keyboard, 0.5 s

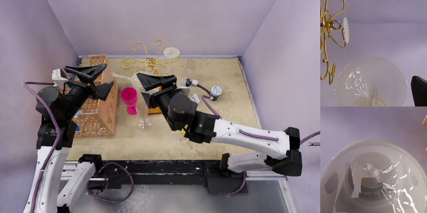R -56 447 341, -44 0 90, 0 100 0, 68. L -190 450 374, 39 0 92, 0 -100 0, 87. Camera 859, 0 88 48, 100 0 0

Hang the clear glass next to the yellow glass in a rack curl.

R> x14 L> d10 r1 s1
